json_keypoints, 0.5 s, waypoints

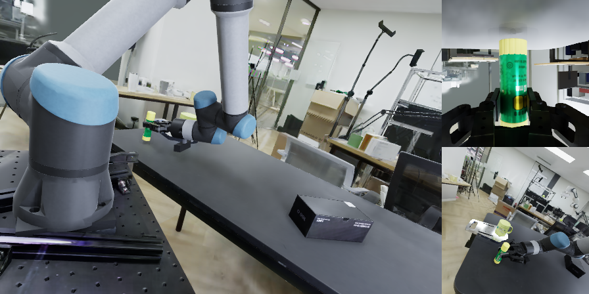R 303 467 58, -60 78 -21, -79 -61 1, 28. Camera -49 -440 349, 59 75 -30, 80 -53 27
{"arm": {"points": [374.3, 374.0, 83.1, 321.7, 481.6, 58.0, 283.8, 452.6, 58.4]}}

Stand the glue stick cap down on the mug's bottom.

{"arm": {"points": [477.7, 406.5, 127.9, 421.0, 512.7, 124.1, 406.2, 503.2, 134.2]}}
